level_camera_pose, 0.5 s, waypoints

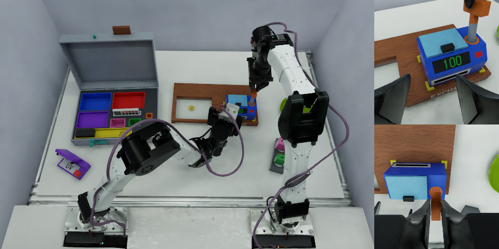R 253 820 617, 1 96 26, 100 -1 -3, 13. L 156 882 538, 37 8 92, 93 0 -37, 66. Camera 976, 0 87 49, 100 0 0
R563705404501596526600499497013 L539720385537508592593500463066

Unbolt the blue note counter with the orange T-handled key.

R564705401501589545600500497000 L539721385537508592593500463066
